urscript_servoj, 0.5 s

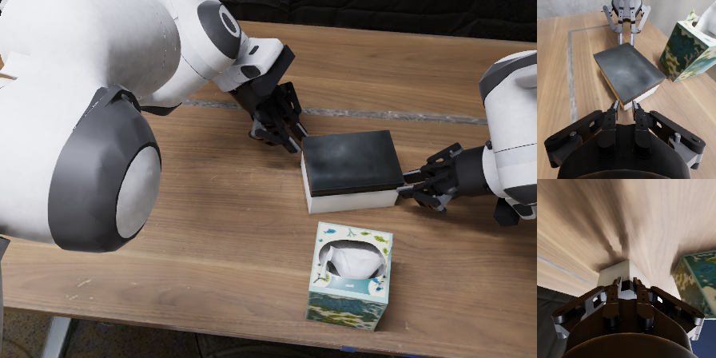R joints 2 22 -9 -127 72 134 -1, 560 -215 78, 24 62 -75, -93 36 0, 24. L joints -12 46 2 -86 -47 114 82, 636 -12 79, -23 -62 -75, -93 36 0, 25. Camera 88 -16 796, 54 5 -84, 10 -100 0
servoj([0.0326, 0.3926, -0.1566, -2.2199, 1.2649, 2.3387, -0.0110]) # right
rq_move(182) # right
servoj([-0.2118, 0.8060, 0.0362, -1.4928, -0.8225, 1.9822, 1.4293]) # left
rq_move(180) # left

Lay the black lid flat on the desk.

servoj([0.0426, 0.2896, -0.1707, -2.2465, 1.1838, 2.3113, 0.0898]) # right
servoj([-0.2138, 0.7343, 0.0404, -1.5026, -0.8066, 1.9305, 1.3887]) # left
